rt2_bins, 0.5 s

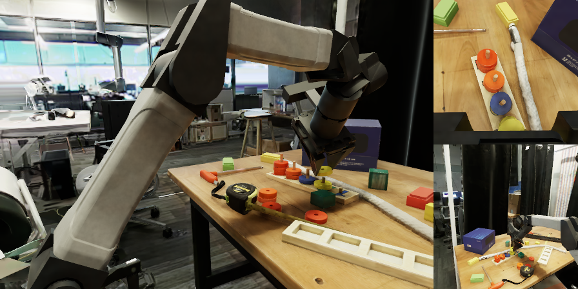R 514 29 58, 38 58 -72, 92 -34 22, 32. Camera 14 -326 234, 54 82 -20, 83 -55 -2

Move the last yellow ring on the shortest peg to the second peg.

0 127 129 122 128 129 129 194
